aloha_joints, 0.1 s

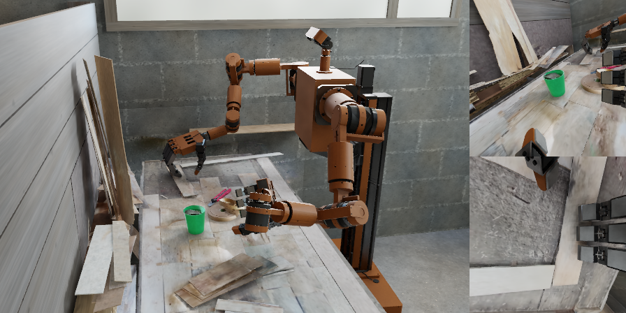R joints -4 79 -37 -89 -7 63 114, 563 -217 30, -31 -11 -95, -77 61 19, 63, tips -132 -47 136, -161 -115 124, -140 -146 124, -119 -175 116. L joints -98 -53 -118 86 -104 -136 -21, 410 438 110, 94 1 -35, 11 -95 29, 121, tips -132 37 143, -216 178 107, -191 209 105, -161 232 94. Camera 564 1836 851, -10 -93 -34, -99 11 0
[-1.709, -0.925, -2.068, 1.492, -1.821, -2.379, -0.369, 1.00, -0.132, 0.037, 0.143, -0.216, 0.178, 0.107, -0.191, 0.209, 0.105, -0.161, 0.232, 0.094, -0.061, 1.375, -0.654, -1.559, -0.120, 1.093, 1.988, 0.55, -0.132, -0.047, 0.136, -0.161, -0.115, 0.124, -0.140, -0.146, 0.124, -0.119, -0.175, 0.116]

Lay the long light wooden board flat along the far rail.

[-1.709, -0.925, -2.068, 1.492, -1.821, -2.379, -0.369, 1.00, -0.132, 0.037, 0.143, -0.216, 0.177, 0.107, -0.191, 0.209, 0.105, -0.160, 0.232, 0.094, -0.055, 1.367, -0.659, -1.555, -0.115, 1.072, 1.988, 0.55, -0.132, -0.047, 0.136, -0.161, -0.115, 0.124, -0.140, -0.146, 0.124, -0.118, -0.174, 0.116]
